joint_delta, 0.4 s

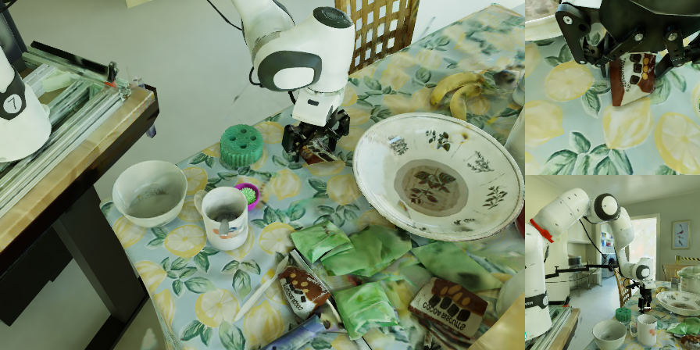R joints 23 48 6 -106 -12 153 79, 536 306 3, 0 -1 -100, -66 -75 1, 83. Camera 729 -345 749, -28 57 -77, 90 44 0

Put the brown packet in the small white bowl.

R493471507482504487492491
